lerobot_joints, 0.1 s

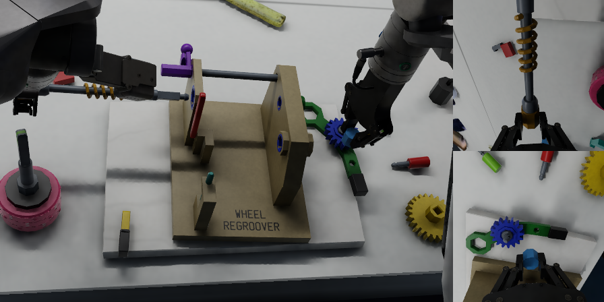R joints 107 23 -135 -75 -137 -19 -57, 482 -170 86, -1 0 -100, -97 -25 1, 21. L joints -94 53 109 -103 -6 53 -45, 521 272 128, 50 15 -85, -87 5 -50, 24. Camera 2 203 750, 55 -23 -81, -12 -97 19
{"right_j1.pos": 106.7, "right_j2.pos": 22.6, "right_j3.pos": -135.4, "right_j4.pos": -75.4, "right_j5.pos": -136.5, "right_j6.pos": -18.9, "right_j7.pos": -56.9, "right_grip.pos": 28, "left_j1.pos": -94.2, "left_j2.pos": 52.5, "left_j3.pos": 109.3, "left_j4.pos": -103.2, "left_j5.pos": -5.9, "left_j6.pos": 52.9, "left_j7.pos": -44.8, "left_grip.pos": 33}

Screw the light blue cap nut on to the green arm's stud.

{"right_j1.pos": 103.7, "right_j2.pos": 19.9, "right_j3.pos": -135.5, "right_j4.pos": -65.4, "right_j5.pos": -137.2, "right_j6.pos": -13.9, "right_j7.pos": -59.5, "right_grip.pos": 0, "left_j1.pos": -94.2, "left_j2.pos": 52.5, "left_j3.pos": 109.3, "left_j4.pos": -103.2, "left_j5.pos": -5.9, "left_j6.pos": 52.9, "left_j7.pos": -44.8, "left_grip.pos": 0}
